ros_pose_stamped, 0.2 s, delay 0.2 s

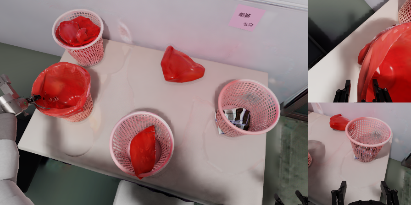R 266 -442 429, 77 30 -56, 37 -93 2, 70. L 430 701 254, 45 25 -86, 72 -66 18, 44. Camera 153 9 1256, 38 10 -92, 25 -97 0
right_pose: {position: {x: 0.2663, y: -0.4423, z: 0.4293}, orientation: {x: -0.866, y: -0.172, z: -0.462, w: 0.081}}
right_gripper: {position: 0.0702}
left_pose: {position: {x: 0.4302, y: 0.7007, z: 0.2545}, orientation: {x: -0.872, y: -0.409, z: -0.267, w: 0.020}}
left_gripper: {position: 0.0443}

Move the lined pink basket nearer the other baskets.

left_pose: {position: {x: 0.4306, y: 0.6989, z: 0.2453}, orientation: {x: -0.873, y: -0.409, z: -0.267, w: 0.019}}
left_gripper: {position: 0.0395}
